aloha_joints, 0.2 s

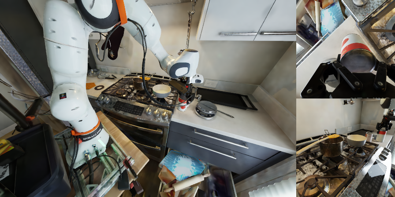R joints -14 20 -12 -117 11 145 -12, 573 -266 140, 13 -4 -99, 37 93 1, 75. Camera -13 -456 570, 58 56 -59, 68 -73 -2
[-0.240, 0.348, -0.202, -2.045, 0.192, 2.533, -0.201, 0.85]

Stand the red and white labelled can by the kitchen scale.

[-0.265, 0.469, -0.196, -1.941, 0.214, 2.543, -0.225, 0.40]
